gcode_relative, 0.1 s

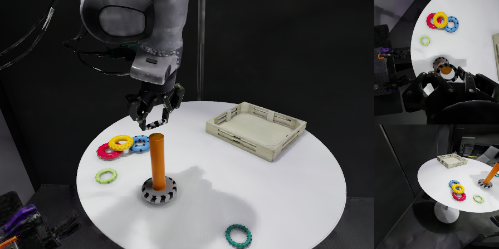R 503 -32 233, 5 29 -96, 99 -17 0, 60. Camera 187 -481 528, 61 63 -48, 72 -69 -1

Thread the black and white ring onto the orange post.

G91 G1 X0.0 Y0.0 Z0.0 A0.0 B0.0 C0.0 S19.8
